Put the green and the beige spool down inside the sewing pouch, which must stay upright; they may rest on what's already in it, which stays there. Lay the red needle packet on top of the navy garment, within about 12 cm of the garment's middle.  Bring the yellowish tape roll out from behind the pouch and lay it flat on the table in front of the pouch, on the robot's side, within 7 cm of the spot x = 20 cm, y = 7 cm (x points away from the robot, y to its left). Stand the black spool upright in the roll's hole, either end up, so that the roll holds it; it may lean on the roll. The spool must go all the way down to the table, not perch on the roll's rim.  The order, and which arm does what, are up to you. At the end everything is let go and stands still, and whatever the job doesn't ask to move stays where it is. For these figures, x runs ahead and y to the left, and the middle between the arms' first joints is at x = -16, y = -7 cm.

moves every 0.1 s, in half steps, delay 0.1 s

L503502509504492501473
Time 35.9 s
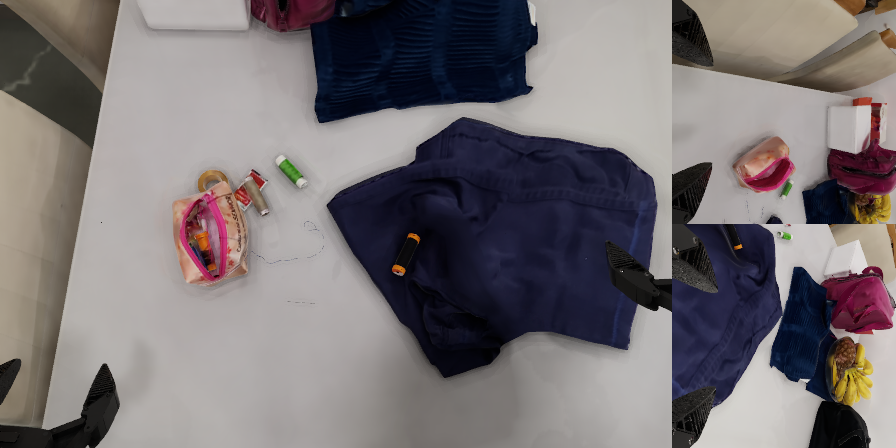C572 R587695316461555574588499547093e601689197 L427700276506558581600497495093e464689163

L508502515508484501473
L525508536510474502477
L532512552510468502489
L555514577504472499500e524512540
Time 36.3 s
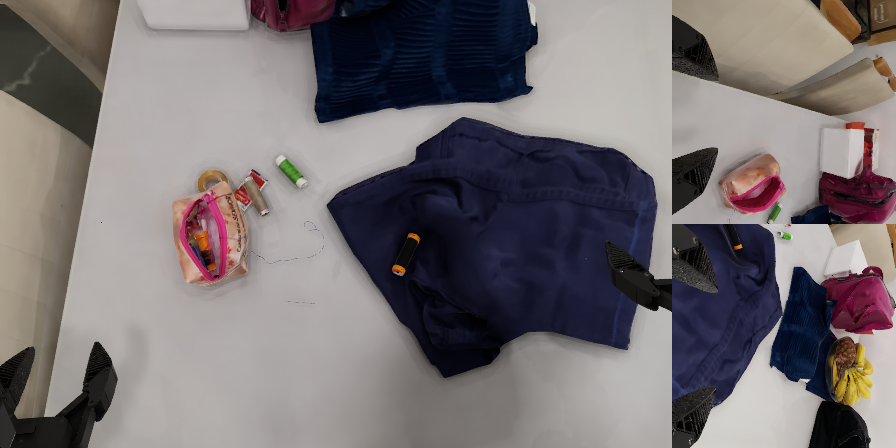C572 R587695316461555574588499547093e601689197 L428701283488553584599499514066e472691167

L552518583496474501500
L560514594492482499500
L558514594488486498500
L548510593486488500500
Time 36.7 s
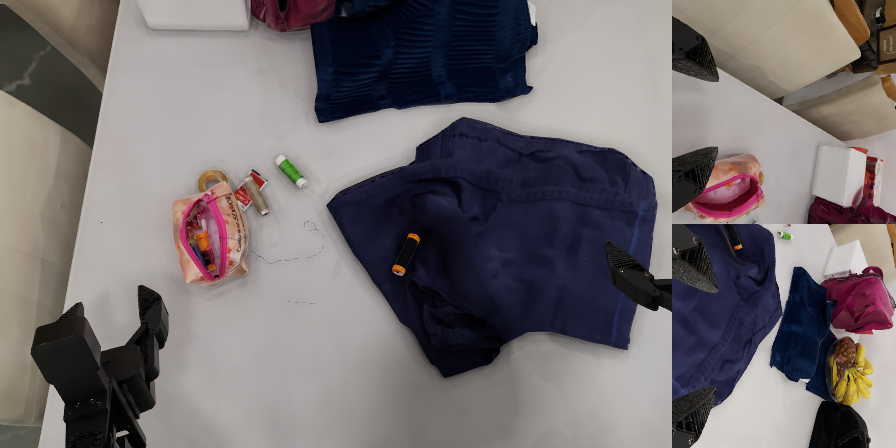C572 R587695316461555574588499547093e601689197 L438706299473559576595502532066e473693183

L545512590484490500500
L539514589480492499500
L536516591478492499500
L543518602472498496500
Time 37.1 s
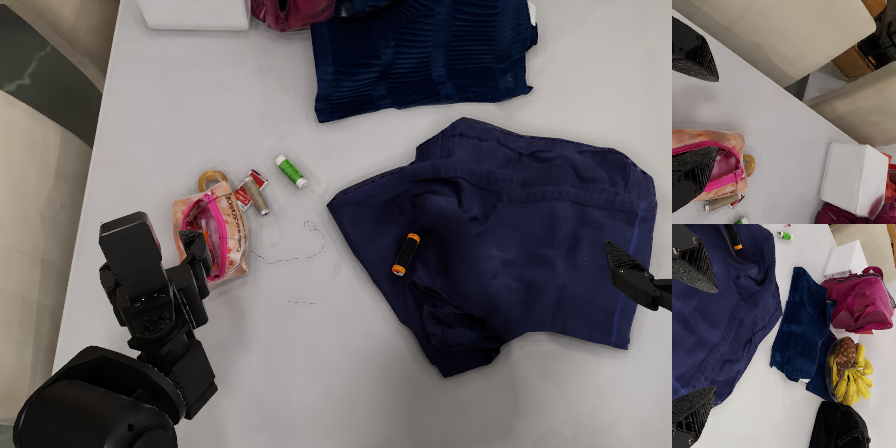C572 R587695316461555574588499547093e601689197 L447710316469569565592506538066e468690208

L556526610462504494500
L545518598460512494500
L538512579460520494500
L519504549470516495500
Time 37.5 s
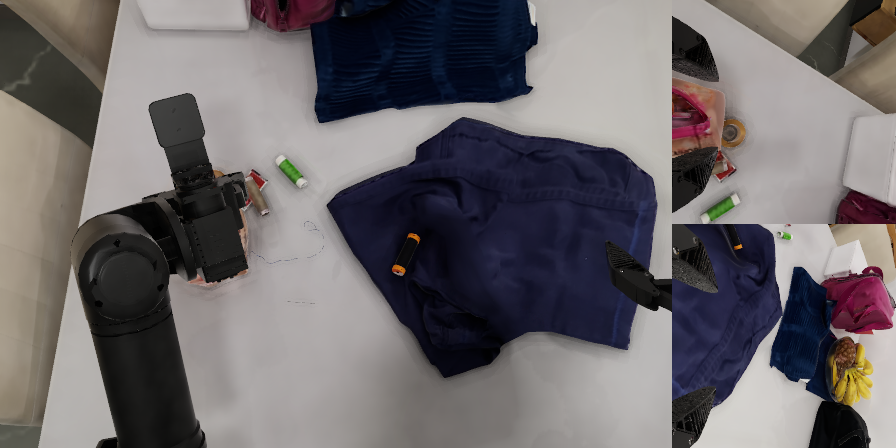C572 R587695316461555574588499547093e601689197 L456715334477586546595510529066e463677234

L512500528481514495500
L504500511490508496500e474466526
L499498504e481486507
L494502499
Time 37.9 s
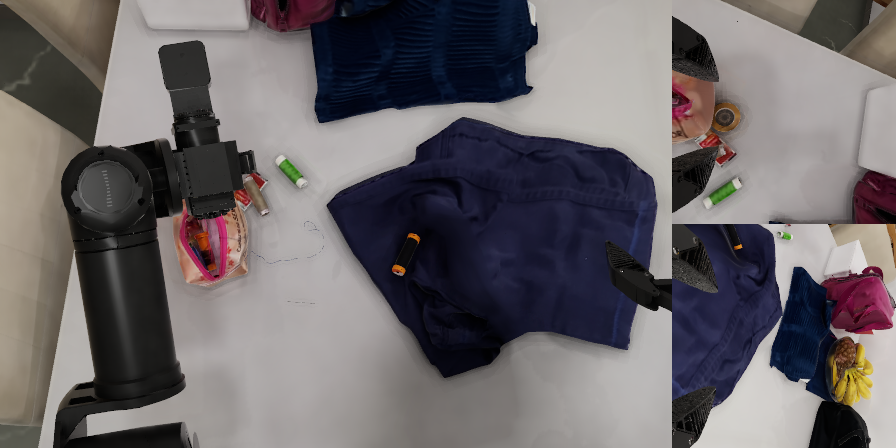C572 R587695316461555574588499547093e601689197 L458715338482590540597510522066e459667244

hold
hold
hold
L499520508495498495488
L498540514489498490488
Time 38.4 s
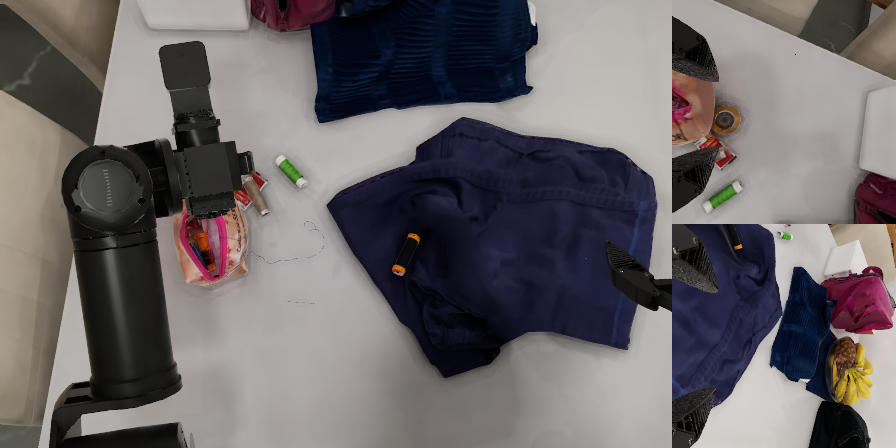C572 R587695316461555574588499547093e601689197 L459717339484591538597508522064e457664246

L491562519482500485490
L490574523480500483495e466406551
L486566512485498492500
L480556499492498501500
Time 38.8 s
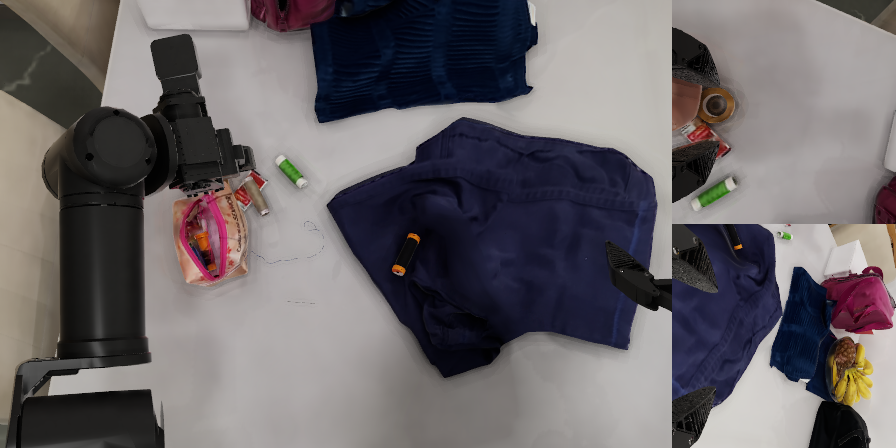C572 R587695316461555574588499547093e601689197 L458730343494596528597499522054e453655252

L495542493
L497528495
L498514498
L499506496
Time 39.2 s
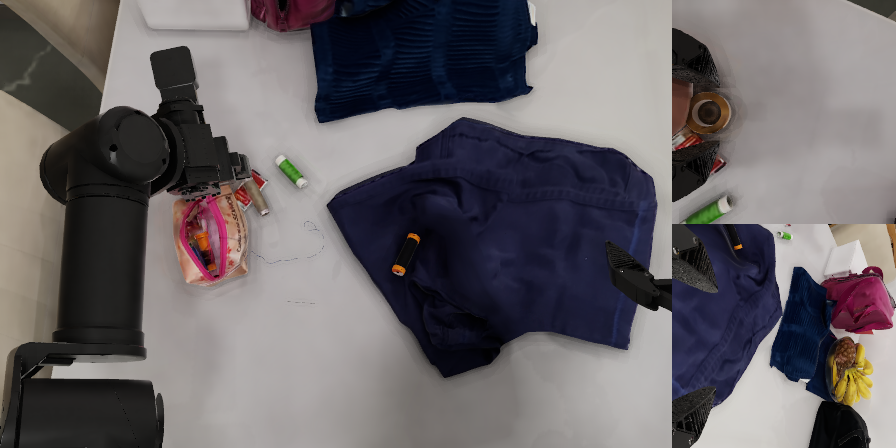C572 R587695316461555574588499547093e601689197 L457736342494596527597500522054e453652253

hold
hold
hold
L500502500500500500460
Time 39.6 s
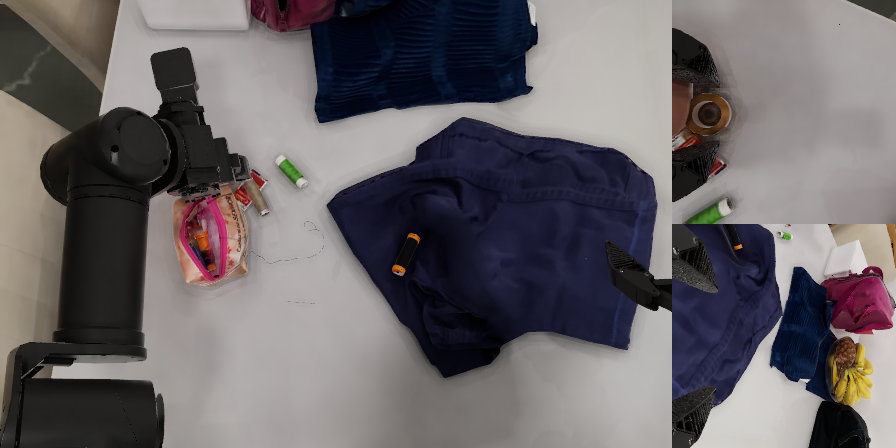C572 R587695316461555574588499547093e601689197 L457736342494596527597500522054e453652253

L500502500500500500460
L500500500500500500460
L500500498500500500460
L500500500500500500460
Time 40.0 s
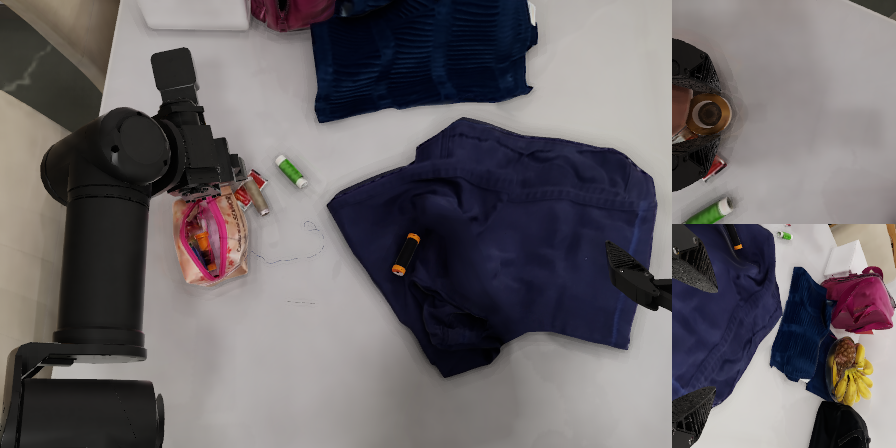C572 R587695316461555574588499547093e601689197 L457736342494596527597500522042e453652253

L500502500500500500460
L499486506
L496472512502500502490
L498442516508500501490
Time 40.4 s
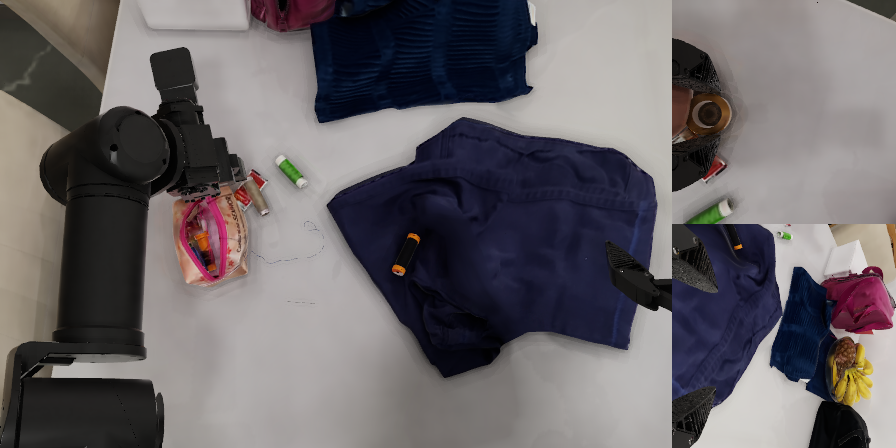C572 R587695316461555574588499547093e601689197 L457735342493596527597501523042e453653253

L501420516514502502490
L501408508516500502490
L502404498514500500490e477526476
L504424499512500498490e474512484
